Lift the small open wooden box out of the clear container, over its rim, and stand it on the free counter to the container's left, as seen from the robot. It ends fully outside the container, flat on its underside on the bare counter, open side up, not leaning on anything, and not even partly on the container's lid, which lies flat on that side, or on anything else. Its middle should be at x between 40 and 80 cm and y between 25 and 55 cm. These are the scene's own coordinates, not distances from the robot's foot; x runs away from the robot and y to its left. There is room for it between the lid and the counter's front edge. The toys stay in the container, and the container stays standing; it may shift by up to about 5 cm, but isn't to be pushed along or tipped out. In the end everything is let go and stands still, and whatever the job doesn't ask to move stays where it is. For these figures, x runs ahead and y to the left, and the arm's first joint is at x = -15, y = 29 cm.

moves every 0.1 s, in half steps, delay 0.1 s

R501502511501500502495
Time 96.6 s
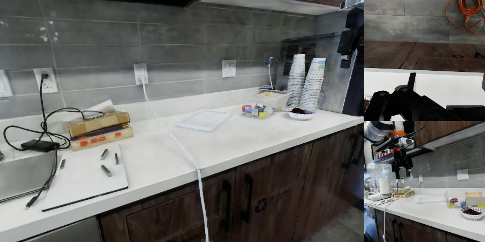C519 R630511394506600501410506456088e654436276

R501504524504498503495
R504510555507496505493
R507516582508494507500
R511526621512490510492
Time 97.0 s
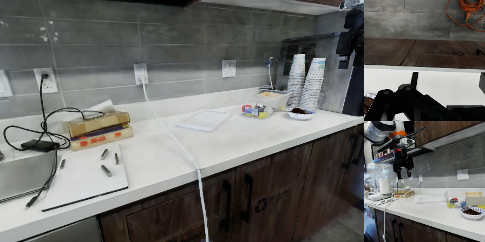C519 R630512397505600504410506456081e654435278

R513530651513488511495
R512532674516486514492
R509534687517484516500
R510534691518484518493
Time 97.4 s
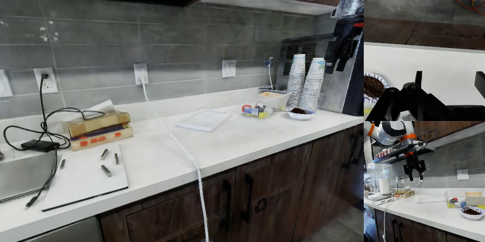C519 R632516416498599513412504452072e652431290

R510534696520482517500
R512534697520482517492
R513532698522482516495
R514534700524482515492
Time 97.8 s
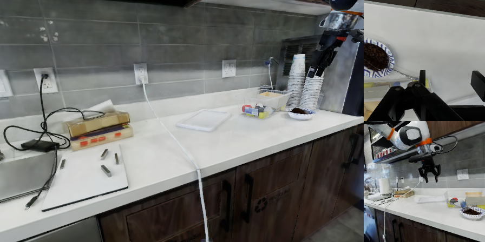C519 R634521441486596523416500446063e647429311

R513534703523482513500
R514538705523484510493
R513540707523484509500
R513546707520486508495
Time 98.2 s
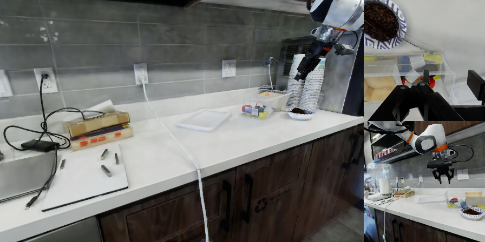C519 R635526467474591532420498440054e639433333

R515552706517488507500
R508560697514488506500
R500564685510488506500
R494562657506490503500
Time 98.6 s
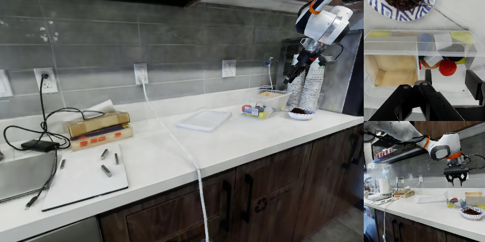C519 R637534492470587539422501437051e634445355

R488558633504492503500
R486546598502494504500
R484534574502494504500
R489516548
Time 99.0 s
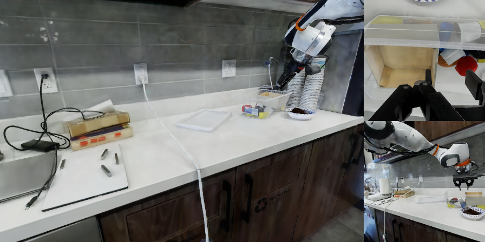C519 R636544509469587539424502435051e633458369

R494502532
R497492520
R498488514
R497490511
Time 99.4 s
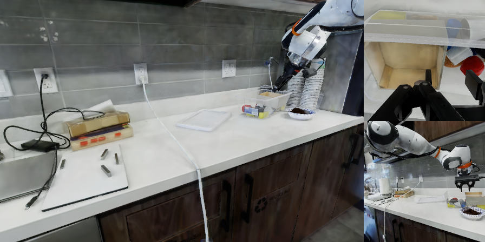C519 R635546512469587539425503434051e633463373

R496492509
R497496508
R498498505
hold
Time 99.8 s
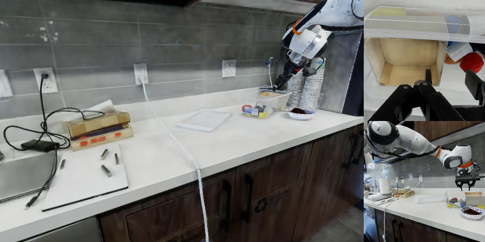C519 R635545513467586539425501434051e634463373

hold
hold
hold
hold
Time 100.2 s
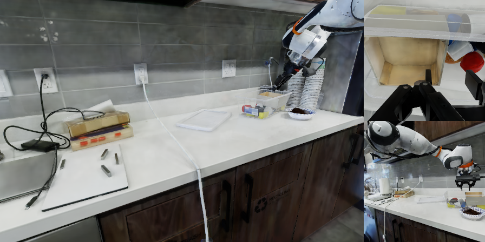C519 R634545514467586539425501434051e634464374

hold
R496508502
R492518506499502498500
R482540518500504496500
R475560529499504494500
R474572536500504491500
R477574543502506490500
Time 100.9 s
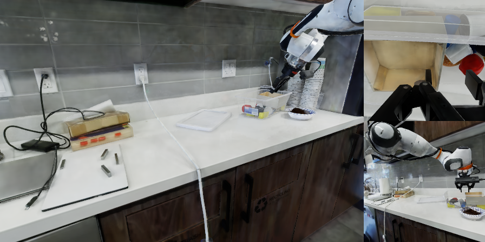C519 R632550514466586537425499434051e633467376

R486564541503506489500
R490550537504504491500
R496534531504504491500
R499522528505502493500
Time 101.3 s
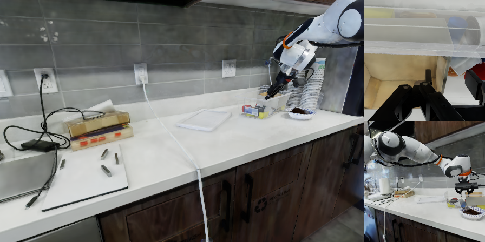C519 R628560518468587537424500435051e632474380

R502510521505502493500
R505504518503502494500
R506500515503504494460
R508500511503504494460
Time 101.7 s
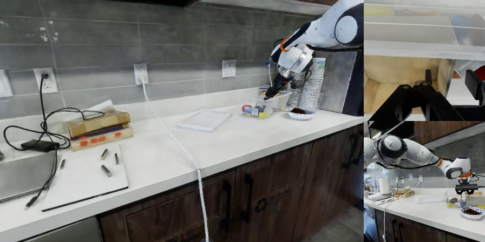C519 R627562520469587537424501435049e631477381

R509500509503502494460
R509502509503502494463
R508502507502502495473
R505502504503502496484
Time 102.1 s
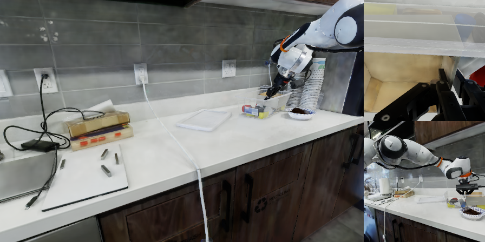C519 R628562521470587538424502435011e631477381

R501502502501502497494
R500500500502500499495
R499500498500500500495
R499500498500500500495
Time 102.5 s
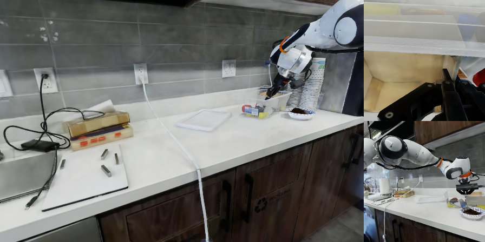C519 R628562521471587539423504436005e631478381

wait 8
R496488497
R495476496
R492444493
R491412491
R482368482
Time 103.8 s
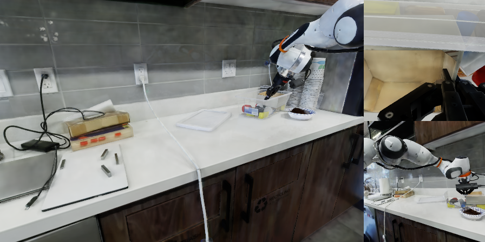C519 R627560522472587540423504436005e631477381

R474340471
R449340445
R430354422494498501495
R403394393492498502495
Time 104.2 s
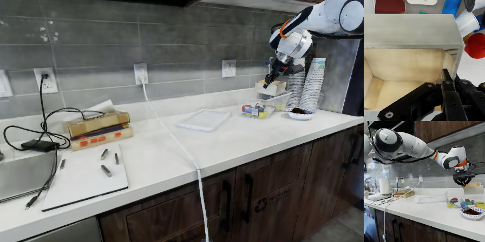C519 R622539522473586542423507436003e629468376

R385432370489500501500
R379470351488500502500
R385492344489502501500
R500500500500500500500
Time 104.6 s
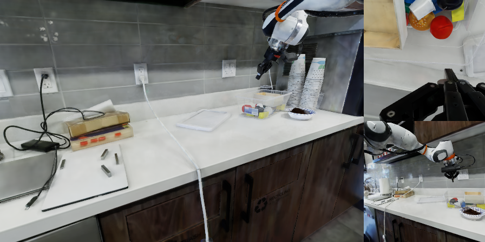C519 R603527508472587540424505435000e624456365

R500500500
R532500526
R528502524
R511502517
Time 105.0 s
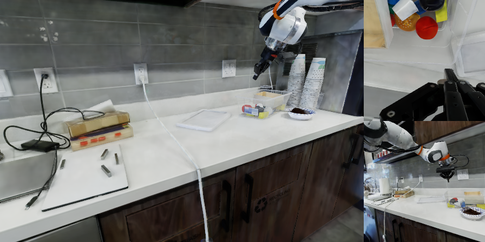C519 R600527504473587540423505436000e622451361

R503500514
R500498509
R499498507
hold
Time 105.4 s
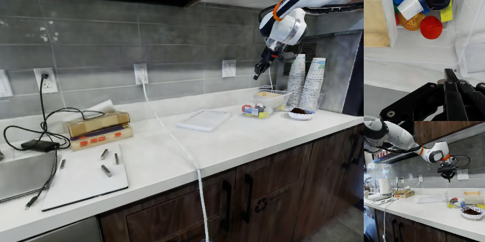C519 R601527506473587541423507436000e622453362

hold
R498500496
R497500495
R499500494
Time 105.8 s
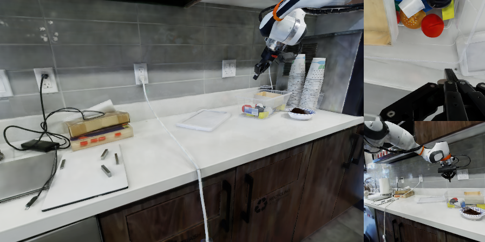C519 R601527507473587541424507436000e622453363

R499500494
R499500494
R500500496
hold
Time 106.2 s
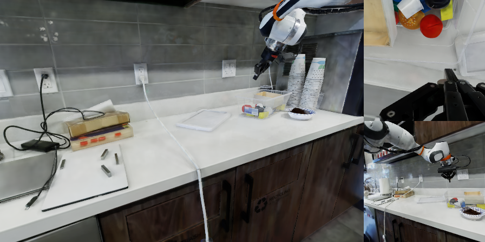C519 R601527507472587541424506436000e622453363

hold
R513504500498500501514
R526508502499500503514
R557522511500500504526
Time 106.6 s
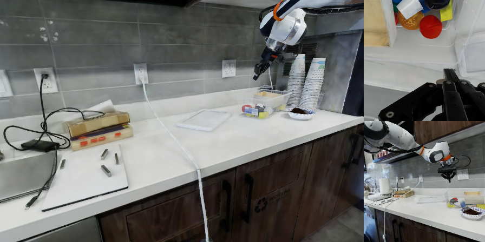C519 R601528506472587540424505435008e623453363

R583534517501500506516
R614556524502500508529
R633572530502502508521
R621576534503502505519
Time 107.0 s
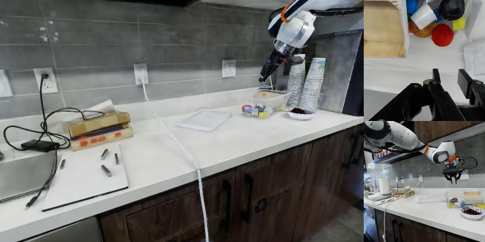C519 R614532508469586541424503436037e627455365

R600572536503500505509
R557560536502500504507
R527550534
R505532527
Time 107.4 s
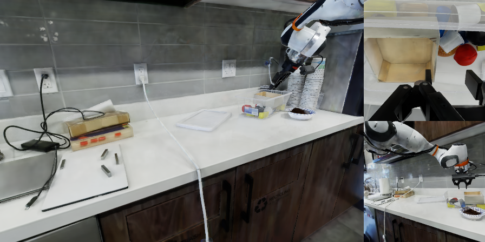C519 R630541511467585541423501436051e634459370

R495518521
R494506514
R497502511
R499502507
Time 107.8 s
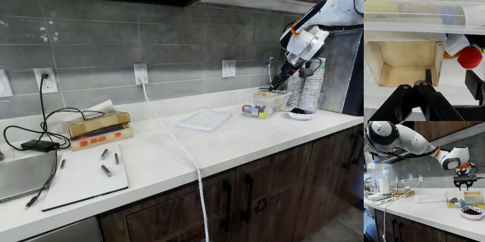C519 R630545514466584541423500436051e634462373

R501504506
R502506504
R502506504
R502504504
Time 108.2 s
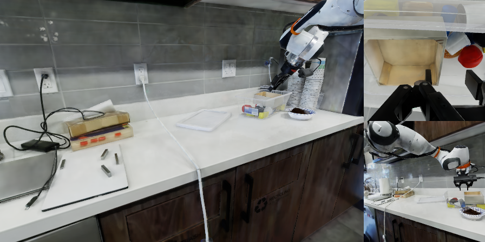C519 R630545514466584541423501436051e634463373

hold
hold
hold
hold
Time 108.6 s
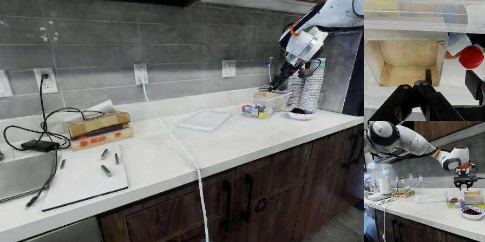C519 R630545515466584542423501436051e634463374

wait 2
R497508504
R493518508
R483540520501502497500
R473560530
R470570538502504495500
R470574543502506495500
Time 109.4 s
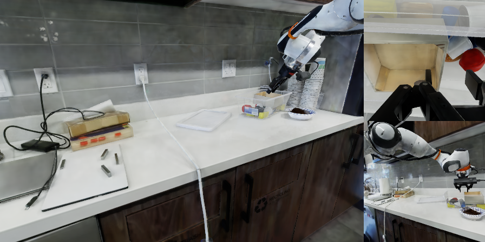C519 R628550516466585541424501436051e634466376

R477562542502506495500
R481548537502504495500
R487532532
R491520525
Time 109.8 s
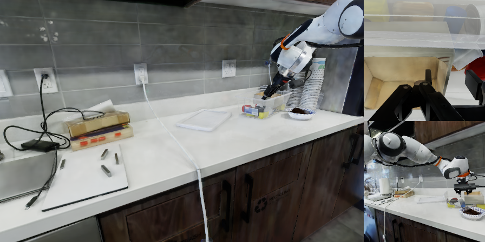C519 R624560520468585541423501437051e632474380

R494510519
R498504514
R500500509503502496460
R502500508503502496460
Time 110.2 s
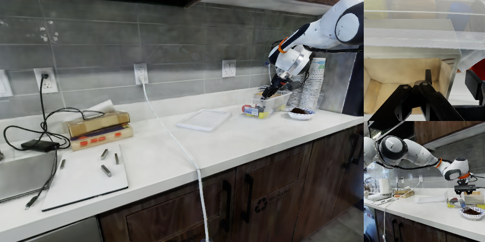C519 R623562522468585541423501437051e632477381

R501500506503502496460
R501500506501502497463
R500500504501502497473
R499502503501500497483
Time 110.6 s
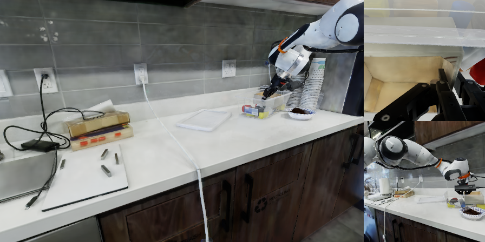C519 R624562523468585542422502437011e632478381

R500502500501500497494
R500502500499500498495
R500502500500500500495
R499502498500500500495
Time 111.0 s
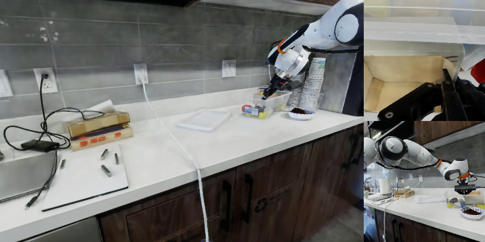C519 R623562523469585542422503437005e632478381

R501502497
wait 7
R498488496
R498476496
R495444494
R491412491
R479368482
R471336470
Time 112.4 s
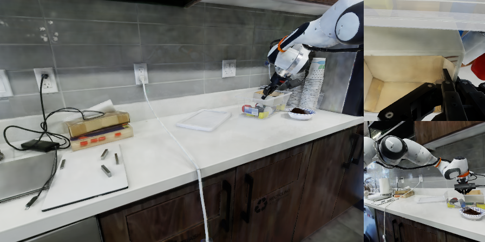C519 R623558524470585544422504438005e631476380

R448334444
R431346419492500502495
R405386392491500500495
R387418370489500501495
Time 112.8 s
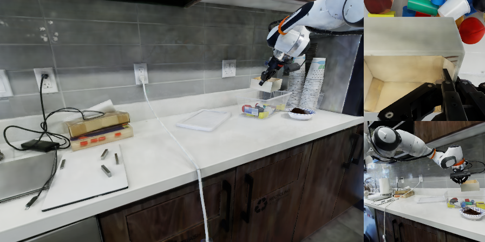C519 R617538522470584546422506438005e630467375

R379456351488500499495
R384476342491502500495
R397490333493502499495
R408496324493504499495
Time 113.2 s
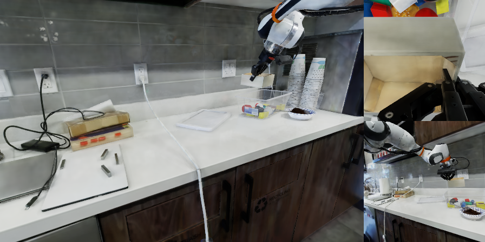C519 R594529505469585542423504437005e623452362

R420498316492504497495
R427496313492504497495
R431494311491502500495
R432494310492502502495
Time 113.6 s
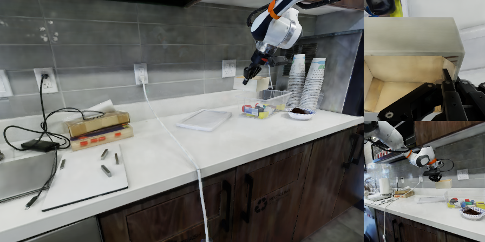C519 R578531483471587540423503437005e621442348

R436498312494502501495
R437502314494504501495
R435518320494504501495
R435534324495504503495
